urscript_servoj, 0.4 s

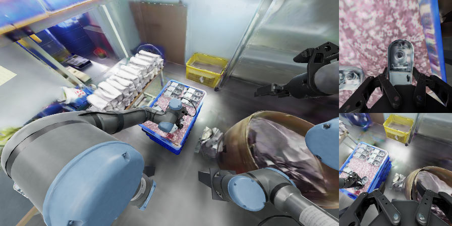R joints -73 -54 -112 -77 82 15, 371 -368 419, 47 0 -88, 0 -100 0, 87. L joints -110 -104 -127 -39 90 21, 372 26 12, 0 0 -100, -67 -74 0, 73. Camera 66 -1 761, 49 11 -87, 10 -99 -7
servoj([-1.2783, -0.9412, -1.9606, -1.3424, 1.4388, 0.2537]) # right
rq_move(1) # right
servoj([-1.9273, -1.8113, -2.2211, -0.6776, 1.5714, 0.3728]) # left
rq_move(42) # left

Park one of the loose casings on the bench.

servoj([-1.9271, -1.7858, -2.2120, -0.7141, 1.5715, 0.3721]) # left
rq_move(99) # left
